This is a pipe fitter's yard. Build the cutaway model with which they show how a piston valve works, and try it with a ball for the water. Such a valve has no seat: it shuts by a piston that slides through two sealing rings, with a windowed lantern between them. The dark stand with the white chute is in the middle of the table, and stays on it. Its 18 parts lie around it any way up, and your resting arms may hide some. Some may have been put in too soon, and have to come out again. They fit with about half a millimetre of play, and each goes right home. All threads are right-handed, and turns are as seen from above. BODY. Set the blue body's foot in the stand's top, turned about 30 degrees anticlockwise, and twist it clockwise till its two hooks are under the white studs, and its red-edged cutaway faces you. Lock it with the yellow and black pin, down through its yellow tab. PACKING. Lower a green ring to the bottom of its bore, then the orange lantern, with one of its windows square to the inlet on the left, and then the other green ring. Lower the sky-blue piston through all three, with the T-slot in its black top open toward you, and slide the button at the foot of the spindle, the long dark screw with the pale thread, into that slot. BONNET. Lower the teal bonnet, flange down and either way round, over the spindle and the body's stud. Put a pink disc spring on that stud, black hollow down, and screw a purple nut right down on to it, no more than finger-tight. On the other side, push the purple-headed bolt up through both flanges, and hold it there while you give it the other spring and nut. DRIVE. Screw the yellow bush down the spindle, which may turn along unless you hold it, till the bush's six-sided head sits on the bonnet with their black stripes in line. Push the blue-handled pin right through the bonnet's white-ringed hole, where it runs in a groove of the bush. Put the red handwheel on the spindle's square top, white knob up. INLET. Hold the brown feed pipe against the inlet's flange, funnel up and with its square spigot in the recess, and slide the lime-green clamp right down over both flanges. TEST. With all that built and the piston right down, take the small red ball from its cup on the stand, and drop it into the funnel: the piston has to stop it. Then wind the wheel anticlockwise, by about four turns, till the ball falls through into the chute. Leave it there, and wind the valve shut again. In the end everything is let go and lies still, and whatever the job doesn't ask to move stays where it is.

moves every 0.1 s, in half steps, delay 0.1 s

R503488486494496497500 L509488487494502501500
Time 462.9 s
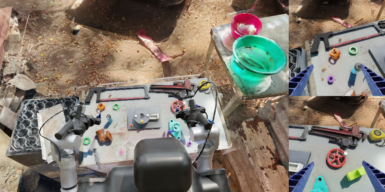C564 R550756360487561578598498519104e565748258 L413756352518559579598500478103e405740241

R504474474488490497500 L518474474488504503500
R509450463484486495500e573472559 L531450463483508507500
R512440451481484492500e596456575 L538442451479510508500
R517432447479480490500 L543432446477512510500
R517432445477480492500 L543432444475514512500
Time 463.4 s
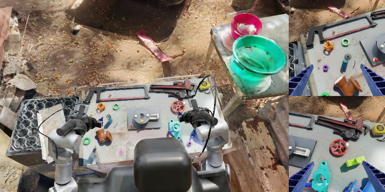C564 R550745348478574564595500533104e581737268 L421746340519574564596499472103e397732249

R523438446477480488500e647354545 L541432447477514512500e432410566
R519438447477480488500e599364535 L541436447477512510500e431394558
R515448461483486490500 L530452456481508510500
R512458473488490495500 L525462468487508507500
R505480484494496497500e520458502 L514482483494506503500e479452512
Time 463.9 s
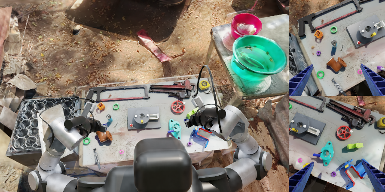C564 R554732335476586544588500548104e607711278 L430732328519586547593499464103e385714262

R506492499e512478497 L502494496e488476501
hold
hold
hold
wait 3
R490508501499500508500 L520516504500498500460
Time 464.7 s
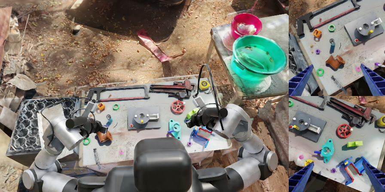C564 R554731334477587544588500547104e610708276 L431731327518586547593500463103e383709264

R480516500501502516500 L541530508500498500460
R476522500500502520500e514512459 L555538509500502500460e498484518
R474522498500502522500e518504451 L559540511500502500460e496476520
R476524496498504520500 L555542511498500502472
R486516499499502512500 L536524505500500502488
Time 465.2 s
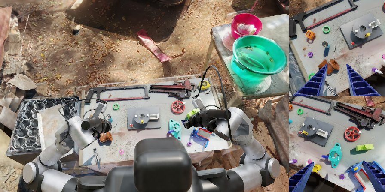C564 R548736334463581545588515546104e611711269 L443741330518587547594500465032e384708268

R484514501501502514500e507506468 L538524505e504486520
R476518502502504520500e504514458 L549534510e509486531
R476526496500504520500 L557542511
R484516499499502514500 L538526507
R484516499501502514500 L536528505e516498527
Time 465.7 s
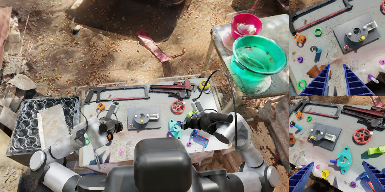C564 R543740334452575546585527544104e610717261 L454748332518587547593500464031e389709276

R476520502502502520500 L547536512e525500536
R474526498500504522500 L557542511500500500500
R486516501499504514500 L538526507
R484518499499502514500 L536528507
R476520500500502520500 L547534514500496502500e537508535
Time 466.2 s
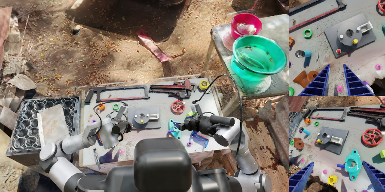C564 R537744334442566548581539544104e605725253 L465756334518586548594500465031e396712283

R474526498498504522500 L557542511e545508540
R484518501499502514500 L535526511
R484518501499502514500 L535528509
R480518500500504518500 L541530512
R480520496499502516500 L541530508
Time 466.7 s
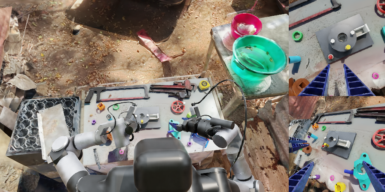C564 R531749334433556549574552542104e600731247 L477765336517587547594500466031e404715289

R486516499499502512500 L531524509e524500518
R490510501499502510500 L523518508e517492518
R492510499499502508500 L515516511
R492508499499502506500 L509516511
R492508499499500506500 L507514511
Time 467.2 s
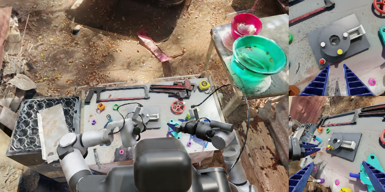C564 R528752334429550550570558541104e596734242 L482770338517587547594500466031e409717292

R494506499 L505512508
R496506500500502504500 L505510508
R496506502500502504500 L503510506
R496506502500500504500 L503510506
R496504500500500504500 L503512506
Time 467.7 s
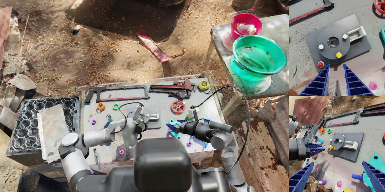C564 R527753334428548550568560541104e594735241 L483773339517587547594500466031e411718292

R498504500 L503508506
L502504504e499492506
Le499492506
L498498504
hold
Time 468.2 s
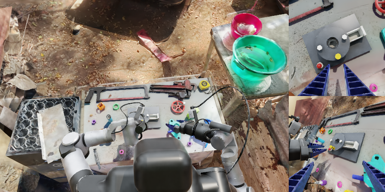C564 R527753334427547550568561541104e593736241 L484774340517587547594500466031e412718292

hold
L503514508
L509524515500498500500
L511528511
L506516505
L504514504
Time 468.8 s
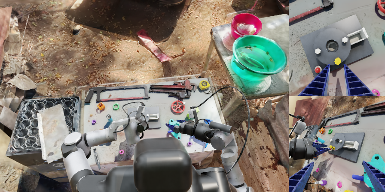C564 R527753334427547550568561541104e593736241 L485778342516587547594500467031e413719292

L505514507
L504516504
L504514504
L504514504
L504512504
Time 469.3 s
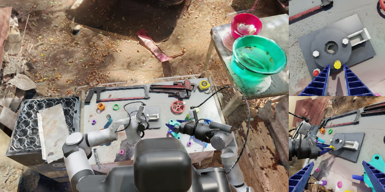C564 R527753334427547550568561541104e593736241 L486781344516587547594500467031e414720292

L504512504
L502508502
L500504498
L502502498
hold
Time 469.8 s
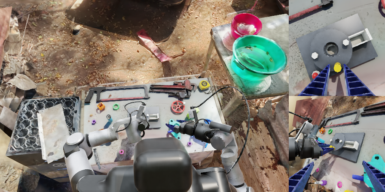C564 R527753334427547550568561541104e593736241 L486782345516587547594500467031e415720292

hold
L502502498500500500469
L502502500500500500469
L500502500500500500483
L500502500500500500486
L500500500500500500486
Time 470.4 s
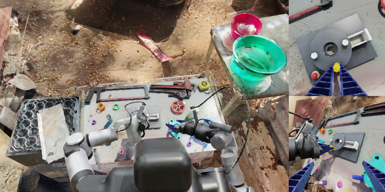C564 R527753334427547550568561541104e593736241 L487783345516587547594500467014e415720292

L498500500500500500486
L498502500
L500500500
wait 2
L498494500
L498486500
L500480500
L500478500
L500480500
L500478500
L500478500
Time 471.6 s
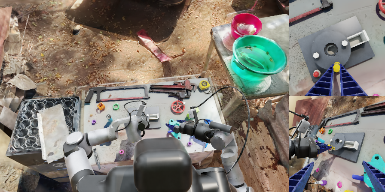C564 R527753334427547550568561541104e593736241 L486778344516587547594500467014e415719293

L500478500
L500484502
L502490502
L500496502
L502496502
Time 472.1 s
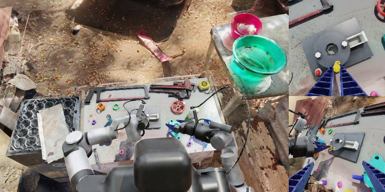C564 R527753334427547550568561541104e593736241 L486776344516587547594500467014e414718294

L502496500
L502496502
L502496500
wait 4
R518490500494506495476 L498474500
R536482499491510491476 L496448500502504498490
R550476500491512485487 L486432505507510495490
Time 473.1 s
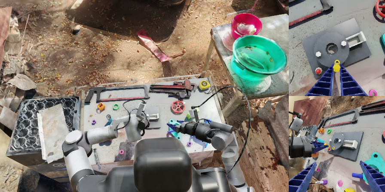C564 R530752333430551551571561535081e596734241 L486771344517586547594500466014e412715294

R552476501489514485500 L476432500509516493490
R552474501489514485500 L474430500509518493490
R532484501493508489500 L486460499504510496490
R534490501493506489500 L484458501507510495490
R548492500489512487500 L478444496509516493490
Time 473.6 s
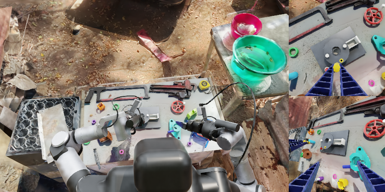C564 R541748333442563551580556522080e603728245 L481757344528583549589498454014e402708291

R558488501489514485500 L472432500511518493490e449472467
R538490501493508489500 L484458499505510494490e472488479
R538494501493508489500 L472466500507510495490
R552498499487512487500 L456458496509518493490
R562498499487516485500 L444450497511520491490
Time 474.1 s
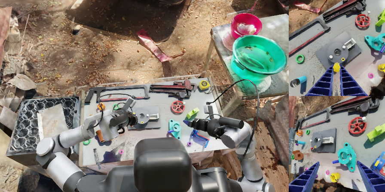C564 R553747332455574550587548508080e608722248 L474743343540577550581496441014e391701283

R538498501493510491500e507488511 L468472499507510495490
R536502501493508491500 L458490498504510496490
R548504500489512487500 L442494493507518493490
R560504501487514485500 L420494499509514493490
R536500501493510489500 L448498499504508496490
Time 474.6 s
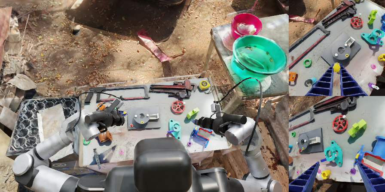C564 R565748332468583546592539494080e612716250 L462738341552570548570497428014e379693267

R530510503491510489500 L448512501504508496490e484490450
R536522499487512487500e519464510 L440520497509516493490e483496438
R544528500487514485500e521460508 L422530499507514491490
R528520498491508491500 L448520501503506494490
R520528498491508491500 L453532504504506496490
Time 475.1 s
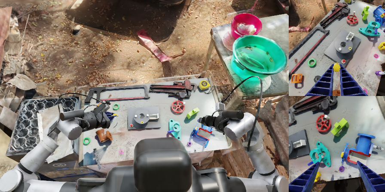C564 R574753332480589541594529482080e615710253 L448742341561565545561497421014e375691253

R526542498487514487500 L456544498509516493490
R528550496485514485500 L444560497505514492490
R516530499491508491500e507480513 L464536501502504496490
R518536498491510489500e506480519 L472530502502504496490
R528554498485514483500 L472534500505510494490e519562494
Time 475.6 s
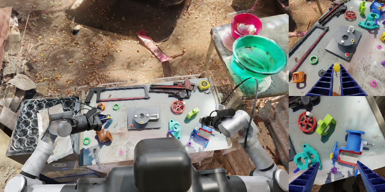C564 R579763332494594534594517469080e615708258 L441751340570559540550501413014e376701249

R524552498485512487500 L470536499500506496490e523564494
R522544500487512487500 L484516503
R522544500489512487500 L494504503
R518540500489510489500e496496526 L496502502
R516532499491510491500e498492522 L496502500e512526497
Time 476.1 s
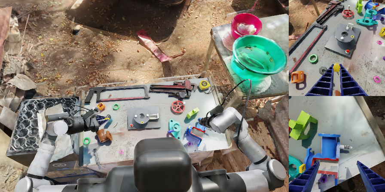C564 R585775331508597522591502458080e614708264 L437755340572558539547500412014e379709248

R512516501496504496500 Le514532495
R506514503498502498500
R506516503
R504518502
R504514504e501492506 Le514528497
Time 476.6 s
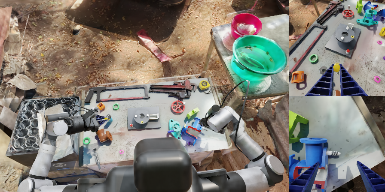C564 R587780332511598519590499456080e613708267 L437755340572558539547500412014e381712248

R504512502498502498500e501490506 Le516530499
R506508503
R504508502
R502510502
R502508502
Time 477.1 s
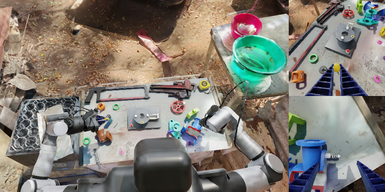C564 R587783332512598518589498455080e613708267 L437755340572558539548500412014e382715248

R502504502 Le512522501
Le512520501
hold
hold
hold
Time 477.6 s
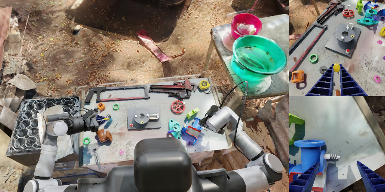C564 R588783332512598518589498455080e613708267 L437755340572558539548500412014e383717248

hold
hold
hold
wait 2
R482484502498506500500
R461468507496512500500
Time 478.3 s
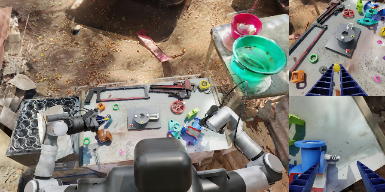C564 R587783332513598517588497453080e612709270 L437755340572558539548500412014e384718248

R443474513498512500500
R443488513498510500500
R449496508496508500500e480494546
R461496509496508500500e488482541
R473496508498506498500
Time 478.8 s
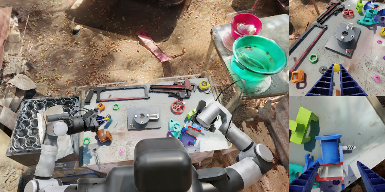C564 R574779335514598513583496445080e607710279 L437755340572558539548500412014e384718248

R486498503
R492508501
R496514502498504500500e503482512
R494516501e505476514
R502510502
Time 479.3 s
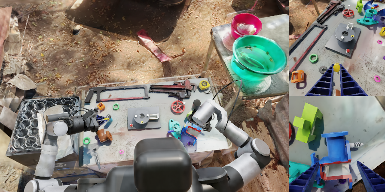C564 R571781336515598512582495443080e605709283 L437755340572558539548500412014e384718248

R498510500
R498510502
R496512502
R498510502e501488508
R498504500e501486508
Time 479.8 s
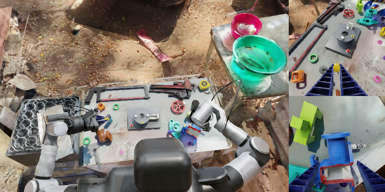C564 R570784336514598512582495443080e605708284 L437755340572558539548500412014e384718248

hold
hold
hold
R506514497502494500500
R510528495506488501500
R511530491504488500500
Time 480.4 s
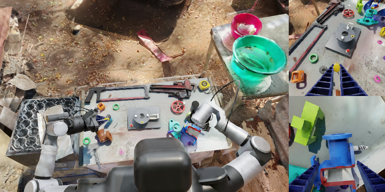C564 R571786336514598515584497446080e606707284 L437755340572558539548500412014e384718248

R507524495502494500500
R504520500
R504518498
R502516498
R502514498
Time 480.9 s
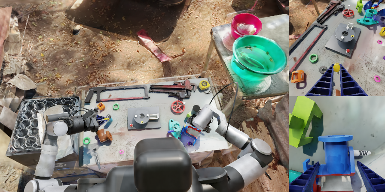C564 R572791336513598517585497448080e607708281 L437755340572558539548500412014e384718248

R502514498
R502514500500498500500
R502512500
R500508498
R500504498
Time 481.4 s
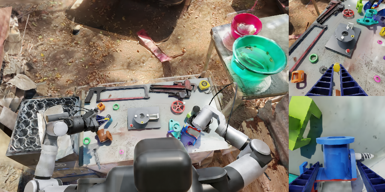C564 R572793337513598517586497449080e606709281 L437755340572558539548500412014e384718248

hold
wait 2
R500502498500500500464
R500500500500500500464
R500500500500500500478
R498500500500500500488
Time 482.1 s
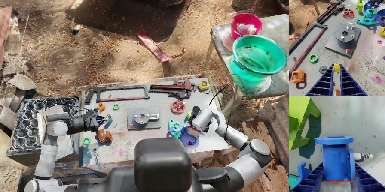C564 R572793336513598517586497449057e607709281 L437755340572558539548500412014e384718248

R498500500500500500488
R498500500500500500488
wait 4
R500474500
R500450500
R509436517511496493490
R516438527521490486490
R520456526528486480490
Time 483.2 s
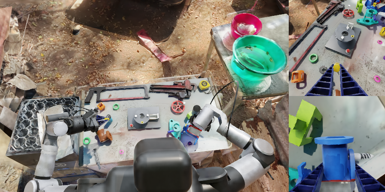C564 R574784337517596523587496451057e608705280 L437755340572558539548500412014e384718248

R524472526530486477490
R522482520528486476490
R522480522526486478490
R524480522528486478490
R526478522528488476490
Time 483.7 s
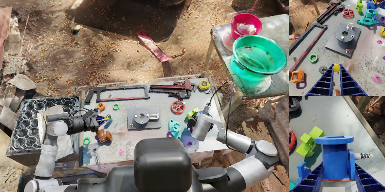C564 R580778344531581549591489460057e611704277 L437755340572558539548500412014e384718248

R524480520528488476490
R522480522528486476490
R522480520528486478490
R524480522528488478490
R526478522528488476490
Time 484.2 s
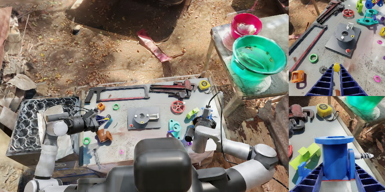C564 R586774350539558572592479468057e612707273 L437755340572558539548500412014e384718248

R526480522528488476490
R524480522528486476490
R526480522528488476490
R524478520528488476490e498520476
R520478520528488476490e496522478
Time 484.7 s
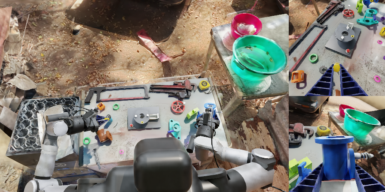C564 R592769355538530588590467472057e611711269 L437755340572558539548500412014e384718248

R507474511527488472490
R493470505523488470490
R474468494519490468490
R463464489519492466490
R453464486517492465490
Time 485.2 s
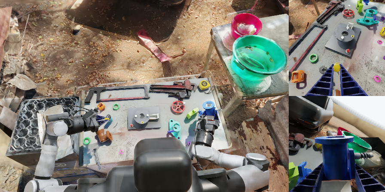C564 R587763355532503595582448474057e608718266 L437755340572558539548500412014e384718248

R453462486517492465490
R451460486519492466490
R451462486519492466490e477534482
R453462486517492465490e482530476
R457464482517494467490
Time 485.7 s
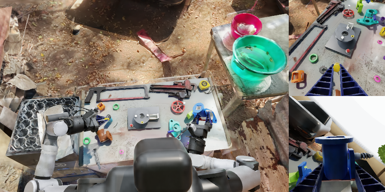C564 R574756350521482596564428472057e602726264 L437755340572558539548500412014e384718248

R455462482517492467490
R451462484517490465490
R451460484519492466490e489516483
R451462484519492466490e490516477
R455466482517492467490
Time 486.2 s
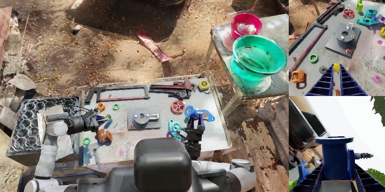C564 R561748345504465593541415466057e599730262 L437755340572558539548500412014e384718248

R455464482517492465490
R449462481517492465490
R449462483517492467490
R443464485515488467490e505496494
R439468485515488467490e508494495
